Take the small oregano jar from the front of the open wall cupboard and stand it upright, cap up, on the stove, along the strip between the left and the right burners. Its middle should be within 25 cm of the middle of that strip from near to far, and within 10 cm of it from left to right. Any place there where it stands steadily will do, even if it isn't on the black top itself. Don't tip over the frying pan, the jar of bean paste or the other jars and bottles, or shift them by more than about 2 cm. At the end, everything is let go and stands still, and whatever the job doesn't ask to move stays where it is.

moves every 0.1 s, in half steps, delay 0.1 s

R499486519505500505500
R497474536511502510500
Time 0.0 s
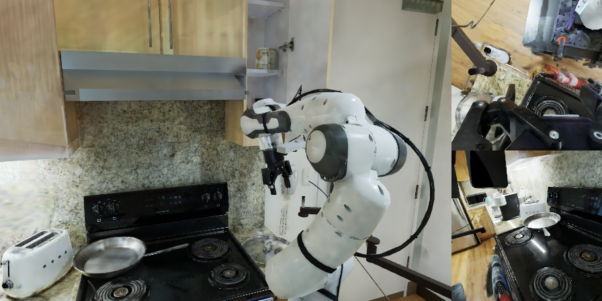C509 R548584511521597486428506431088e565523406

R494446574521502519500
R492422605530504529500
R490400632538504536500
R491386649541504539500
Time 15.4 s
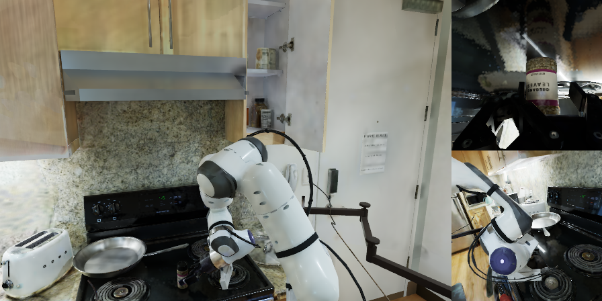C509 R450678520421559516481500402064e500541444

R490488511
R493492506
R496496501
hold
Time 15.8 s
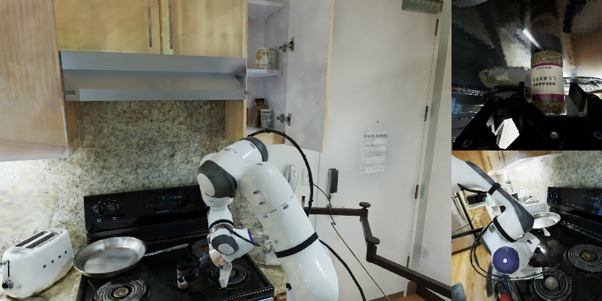C509 R449676522420557516481500402064e501541445

hold
R511488495500500500517
R525476494500502500517
R547452490500502500517
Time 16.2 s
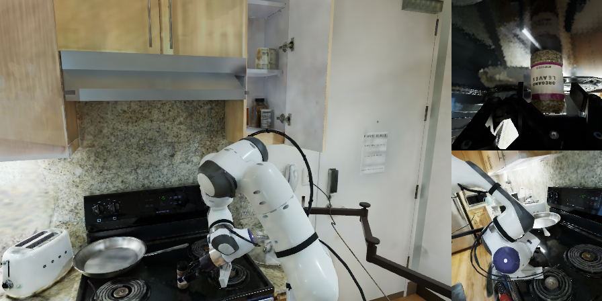C509 R449676522420557515482500402076e502540445

R568430483500502500508
R581412477500504500505
R583404469
R571412463
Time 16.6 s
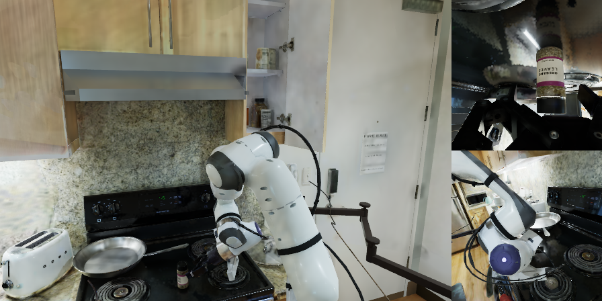C509 R460668523421559516482502402087e512534444

R558424459497502505500
R536448462497502505500
R516470467
R505486472
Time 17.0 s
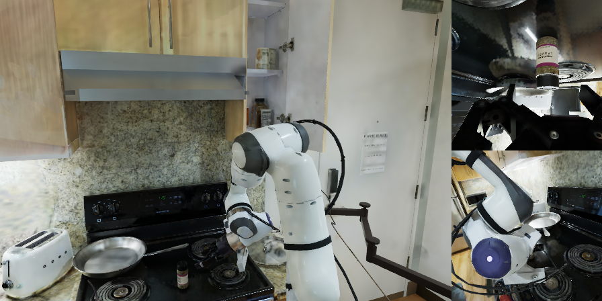C509 R466658521419557516481501402087e526526442

R502498477
R503502481
R504504483
R503500487
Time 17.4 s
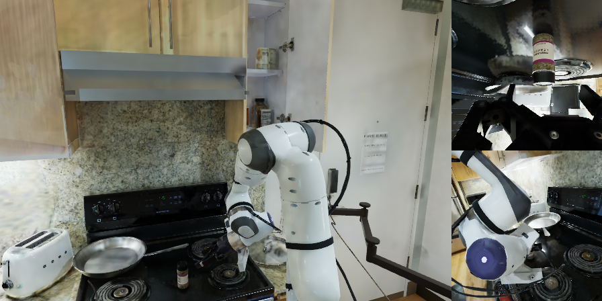C509 R466659519420557516481500402087e530525442

R504498491
R503496497
R502496501
hold
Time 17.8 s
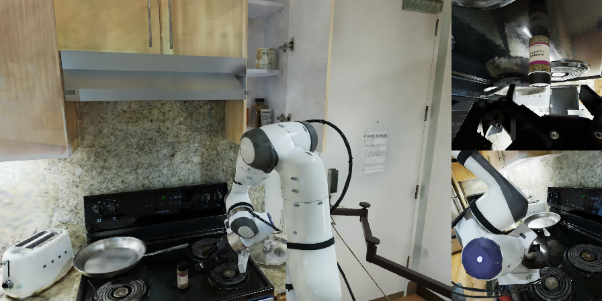C509 R467658518420558516480500402087e531525441

hold
hold
hold
hold
hold
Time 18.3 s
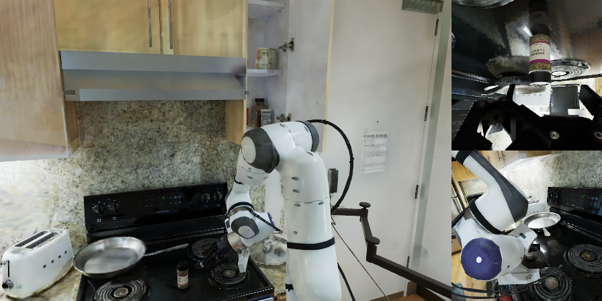C509 R467658518420557516480500402087e532525441

hold
hold
hold
hold
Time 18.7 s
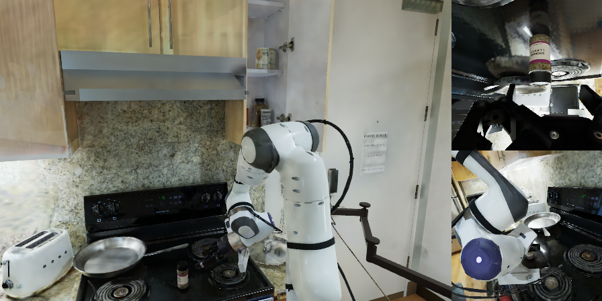C509 R467658518420557516480500402087e532525441

hold
hold
hold
hold
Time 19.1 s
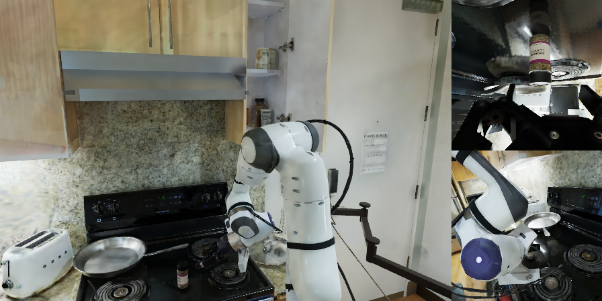C509 R467658518420557516480500402087e532525441

hold
hold
hold
hold
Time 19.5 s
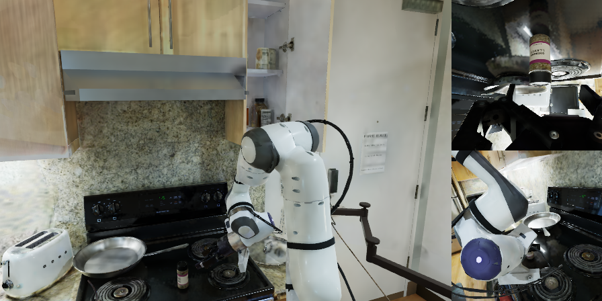C509 R467658518420557516480500402087e532525441

done
